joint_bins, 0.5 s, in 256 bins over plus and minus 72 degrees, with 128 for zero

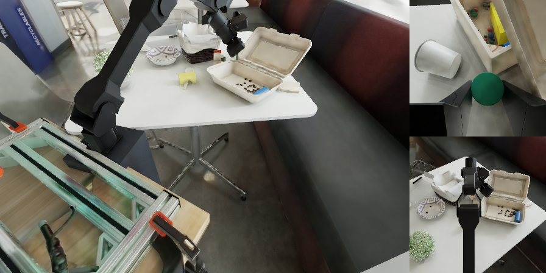R joints -15 146 125 -35 23 42, 577 -226 49, 39 -51 -76, -87 -47 -13, 24. Camera -251 -346 376, 67 23 -70, 30 -95 -2

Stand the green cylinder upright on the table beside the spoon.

129 119 123 126 129 128 0
